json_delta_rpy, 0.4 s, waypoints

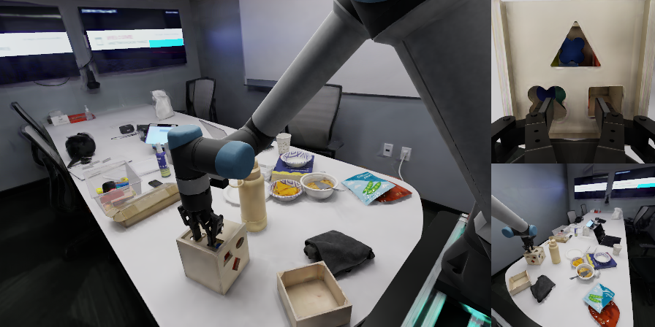R 519 313 145, 1 0 -100, -95 -30 -1, 42. Camera 28 535 589, 71 -56 -42, -65 -76 -9

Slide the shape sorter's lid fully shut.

{"arm": {"position": {"x": -2.4, "y": 3.7, "z": 7.9}, "rotation": {"roll": -0.1, "pitch": 0.3, "yaw": -0.1}}}
